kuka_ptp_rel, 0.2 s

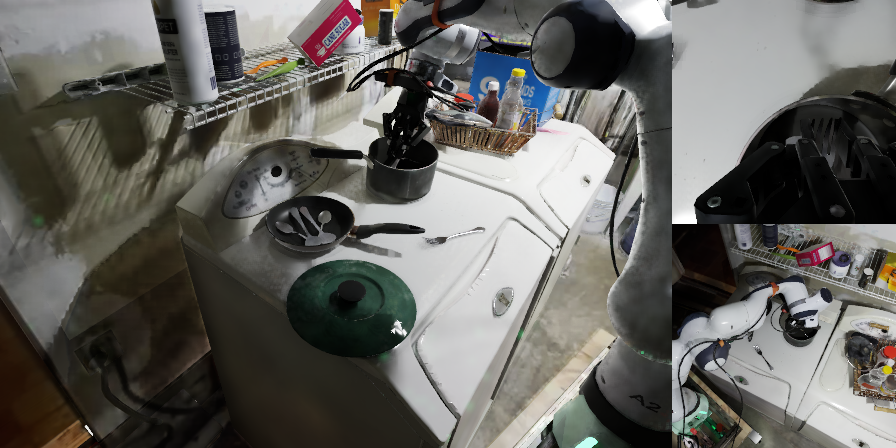R joints -17 31 -4 -80 23 96 55, 641 -132 123, -10 44 -89, 99 17 -3, 24. Camera 13 533 548, 64 -50 -58, -60 -80 2

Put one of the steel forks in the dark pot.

PTP_REL {A1 -0.16, A2 0.69, A3 0.06, A4 -0.29, A5 0.20, A6 0.73, A7 -0.63}
GRIP(0.5)
